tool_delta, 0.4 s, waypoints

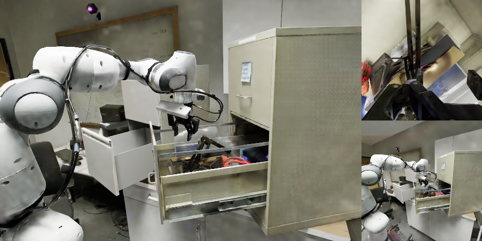R -8 277 853, -7 97 25, -82 -20 53, 60. Camera 662, -1 24 97, 100 6 0

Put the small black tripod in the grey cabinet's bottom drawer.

R418458515476495486501
